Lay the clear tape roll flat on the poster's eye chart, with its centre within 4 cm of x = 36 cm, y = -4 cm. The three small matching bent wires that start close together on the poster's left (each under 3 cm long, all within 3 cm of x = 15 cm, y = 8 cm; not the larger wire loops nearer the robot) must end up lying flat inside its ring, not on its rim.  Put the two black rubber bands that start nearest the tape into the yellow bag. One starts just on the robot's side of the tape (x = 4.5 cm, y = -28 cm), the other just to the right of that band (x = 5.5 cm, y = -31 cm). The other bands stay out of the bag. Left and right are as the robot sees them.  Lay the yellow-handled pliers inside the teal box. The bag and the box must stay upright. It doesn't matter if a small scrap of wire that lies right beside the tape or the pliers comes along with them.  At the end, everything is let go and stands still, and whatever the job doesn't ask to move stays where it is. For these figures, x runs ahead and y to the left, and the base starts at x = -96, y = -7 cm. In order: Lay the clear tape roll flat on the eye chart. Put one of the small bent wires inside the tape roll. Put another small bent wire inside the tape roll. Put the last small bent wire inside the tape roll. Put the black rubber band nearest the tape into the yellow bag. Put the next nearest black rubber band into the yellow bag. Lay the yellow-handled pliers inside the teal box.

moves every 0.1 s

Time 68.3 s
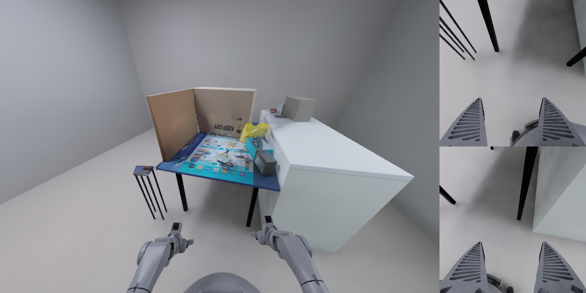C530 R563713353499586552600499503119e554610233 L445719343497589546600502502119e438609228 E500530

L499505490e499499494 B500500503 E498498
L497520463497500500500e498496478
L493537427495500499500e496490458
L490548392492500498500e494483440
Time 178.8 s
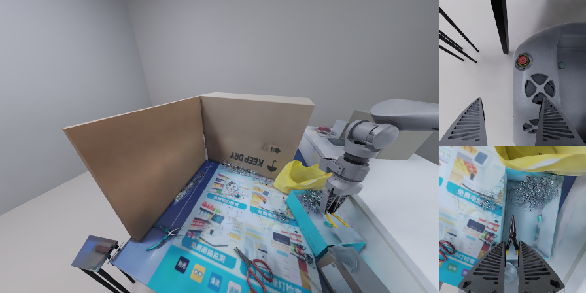C529 R613623328501600492599500510027e631521269 L436741246500597526600500501119e432584182 E500530

R507513499e500498498
R507511503
R508512504502501500490
R506511502
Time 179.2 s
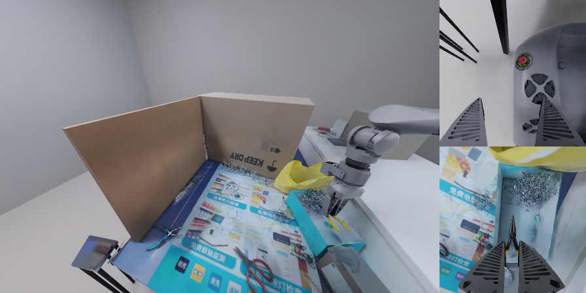C529 R617627328501600493599500510027e631522268 L436741246500597526600500501119e432584182 E500530

R502512500e500494499
R502514501e500491500
R504510508
R504512505
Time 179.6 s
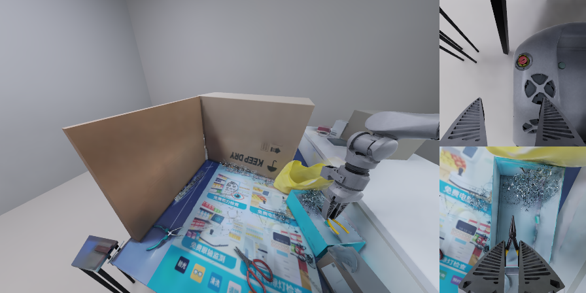C529 R618632328501600493600500510027e631521268 L436741246500597526600500501119e432584182 E500530

R504515502501500500490
R504516502e501498498
R502516501502501501490e500496498
R503511505
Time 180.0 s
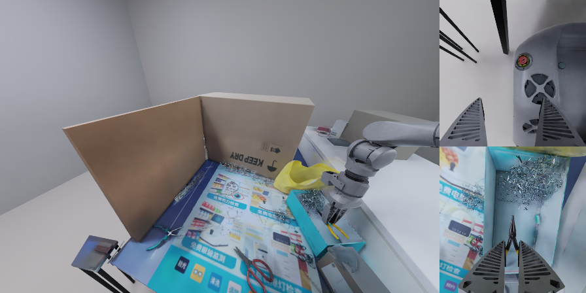C529 R620638328501600494600500509027e631521267 L436741246500597526600500501119e432584182 E500530

R501510507
R500514503
R500516502502500500490
R500516502
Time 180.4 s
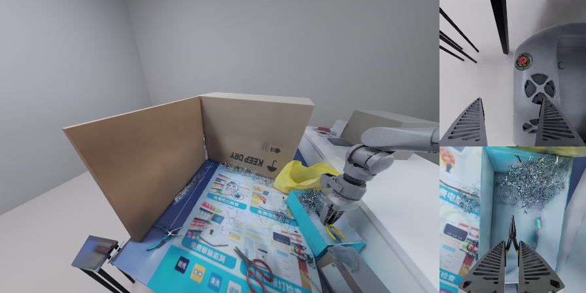C529 R621643329501600496600500510027e631523267 L436742246500597526600500501119e432584182 E500530

R499517500
R500517500
R500517501501500501490
R500515502
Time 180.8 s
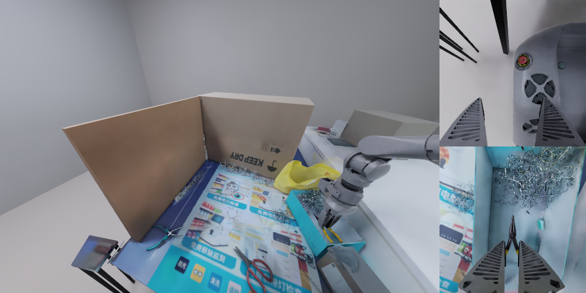C529 R621649328500600496599500510027e631525267 L436742246500597526600500501119e432584182 E500530

R499515501502501500490
R500516502
R500517501
R500517500501500500490
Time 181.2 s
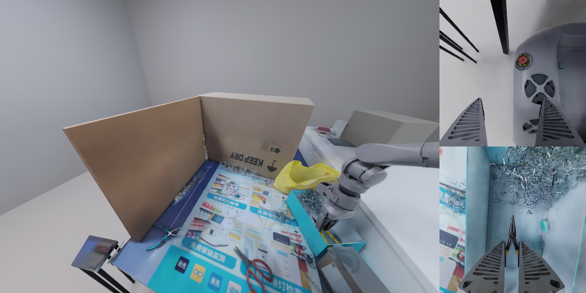C529 R621655329500600498600500509027e631527267 L436741246500597526600500501119e432584182 E500530

R500516502e501509497
R498516501502500501490
R500518497
R499512498
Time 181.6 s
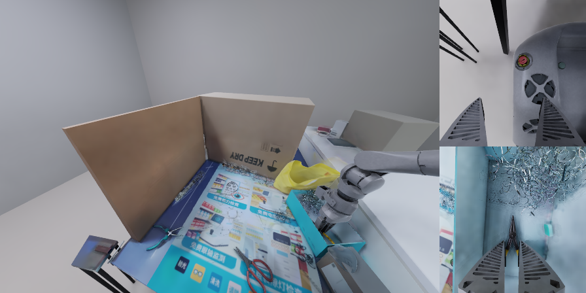C529 R621661329500600500600501510027e631530266 L436741246500597526600500501119e432584182 E500530

R500509500
R500507502
R500505502501500500524
R500502502501500500524
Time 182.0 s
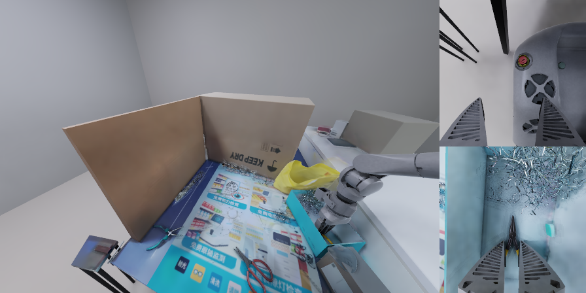C529 R621663328500600500600500510037e631530267 L436741246500597526600500501119e432584182 E500530

R499501502501500500522
R499500502
R500499503
R500499502
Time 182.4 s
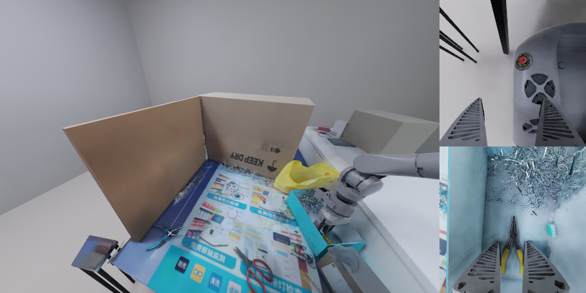C529 R621663329500600500600500510049e631530266 L436742246500597526600500501119e432584182 E500530

R500487501
R500475501
R499459501498500500500
R498450500497501500500
